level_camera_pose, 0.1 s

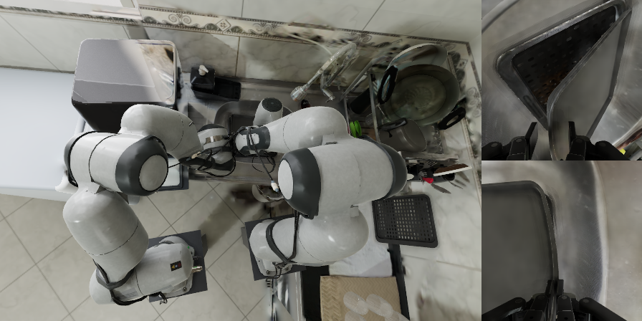R 153 991 336, -1 99 -11, -5 -11 -99, 8. L 82 1012 353, 64 72 27, 20 -49 85, 40. Camera 1014, 8 96 26, 100 -8 0
R538748334499599489495489401008 L521753338564572527520451585040

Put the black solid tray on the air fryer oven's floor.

R538748334499599489495489401000 L520754338564572527519450585030
